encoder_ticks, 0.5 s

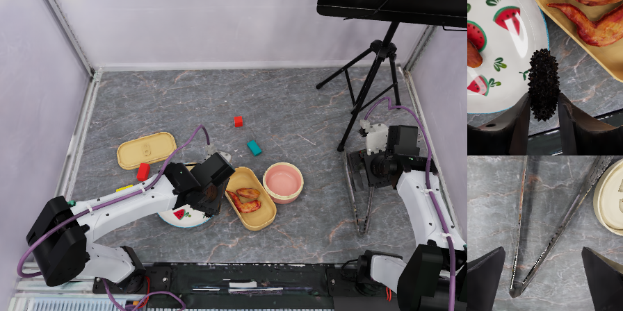R joints -9 66 46 -40 -7 -20, 254 -330 99, 50 5 -87, 22 -97 7, 84. L joints -52 78 53 -44 -11 -32, 179 98 87, 36 -15 -92, -31 -95 4, 27. Camera -169 7 969, 49 3 -87, 1 -100 -3
1948,2804,2567,1591,1969,1819,84,1455,2941,2652,1548,1922,1681,27

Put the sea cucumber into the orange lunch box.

1948,2804,2567,1591,1969,1819,84,1386,3070,2806,1550,1998,1766,0
